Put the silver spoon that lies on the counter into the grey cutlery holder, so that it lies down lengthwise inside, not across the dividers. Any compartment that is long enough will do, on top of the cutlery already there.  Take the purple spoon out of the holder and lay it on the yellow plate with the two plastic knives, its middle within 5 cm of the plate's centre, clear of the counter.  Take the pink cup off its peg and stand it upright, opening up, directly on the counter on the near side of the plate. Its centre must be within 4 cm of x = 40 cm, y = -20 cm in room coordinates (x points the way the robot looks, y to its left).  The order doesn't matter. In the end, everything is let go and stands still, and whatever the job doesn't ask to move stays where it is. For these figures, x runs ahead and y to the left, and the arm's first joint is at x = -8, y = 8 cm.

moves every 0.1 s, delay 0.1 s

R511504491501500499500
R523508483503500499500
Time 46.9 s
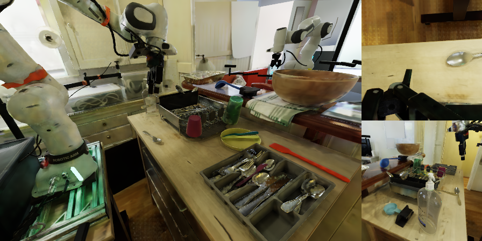C526 R471545408485593467454523586084e380452373

R543515467505500498500
R559521454507500497500
R568525447508500496500
R572527445508499496500
R574526447507499496500
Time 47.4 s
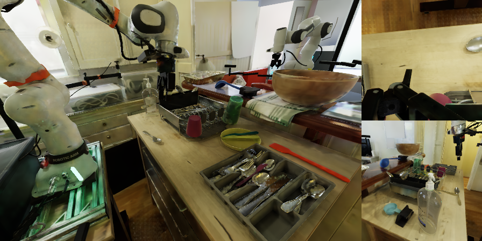C526 R488553393489597477457516589084e388452373

R576525450507499496500
R578525452507499497500
R579526454507499497500
R580528456507499497500
R581529457507499497500
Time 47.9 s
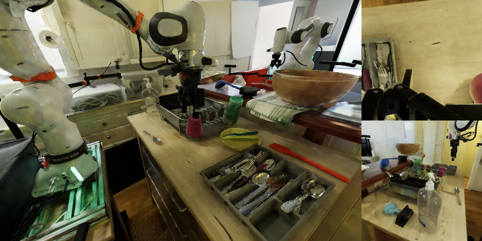C526 R511561375493599485457511590084e403454375

R583530458507499497500
R584531458507499497500
R586531458507499497500
R587532458507499497500
R579529463506499498500
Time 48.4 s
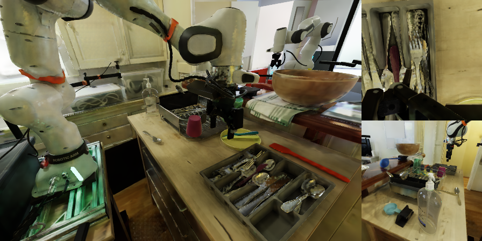C526 R539572358497600495458504591084e428464375

R571526468505499498500
R554520478504499499500
R541513486504498500500
R526506494503498501500
R516500499503498501500
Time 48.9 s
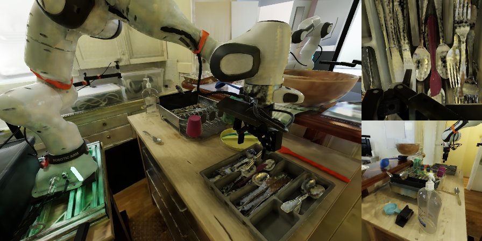C526 R557580348501600498458502591084e444476372

R509498502
R504497503
R502498503
R501498502
R502499501
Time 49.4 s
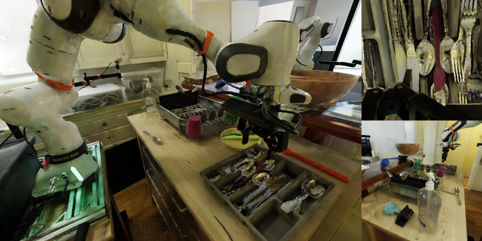C526 R559580348500600499458501591084e446479371

hold
hold
hold
hold
hold
